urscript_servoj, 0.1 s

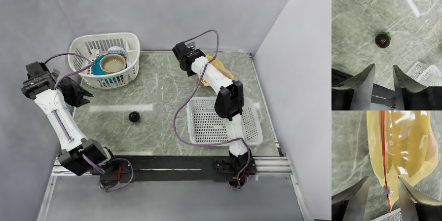R joints 31 131 125 -60 43 14, 480 -144 149, 60 -43 -68, -4 -86 51, 40. L joints 35 73 89 -82 24 -23, 230 367 278, 53 -12 -84, 64 -58 50, 28. Camera -173 44 923, 47 -1 -88, 0 -100 1
servoj([0.5381, 2.2933, 2.1799, -1.0505, 0.7442, 0.2375]) # right
rq_move(138) # right
servoj([0.6063, 1.2739, 1.5553, -1.4345, 0.4167, -0.3930]) # left
rq_move(174) # left

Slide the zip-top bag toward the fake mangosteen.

servoj([0.5388, 2.2962, 2.1841, -1.0545, 0.7361, 0.2343]) # right
rq_move(173) # left
